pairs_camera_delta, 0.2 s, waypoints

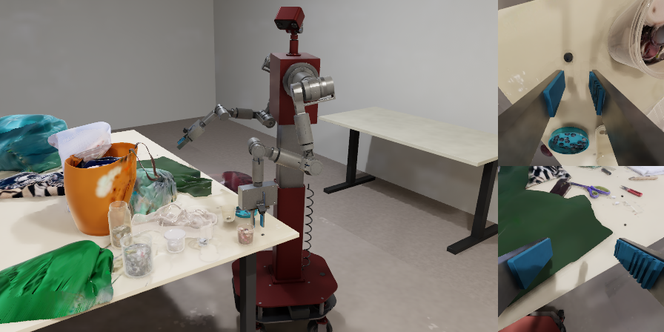R -384 -120 2474, -75 64 14, -12 -34 93, 74. L 33 226 1723, 0 94 35, -92 14 -36, 30. Base. Head 51 47. Camera 843, 0 -94 -34

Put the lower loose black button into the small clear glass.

L: position x=+16 y=+10 z=-14 rotation rx=-0.8 ry=-0.2 rz=-0.2 grip=+1 | base forward=+0 left=+0 turn_left=+0.2 | head pan=-0.1 tilt=+0.0
